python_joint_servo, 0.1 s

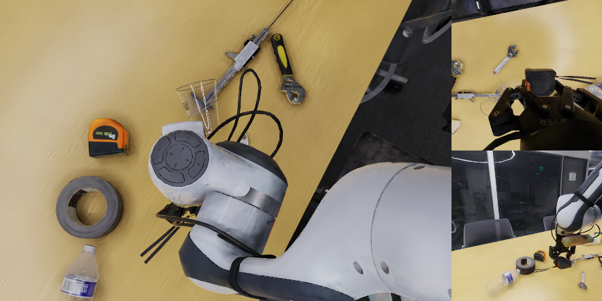R joints -10 -1 18 -147 -1 147 15, 445 67 122, -1 1 -100, 11 99 1, 71. Camera 346 121 1000, 10 -17 -98, -85 -52 0
arm.servo_j([-0.177, -0.011, 0.318, -2.564, -0.014, 2.570, 0.261])
arm.gripper.move(0.071)

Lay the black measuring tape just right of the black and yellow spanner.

arm.servo_j([-0.211, -0.080, 0.268, -2.603, 0.006, 2.548, 0.091])
arm.gripper.move(0.032)
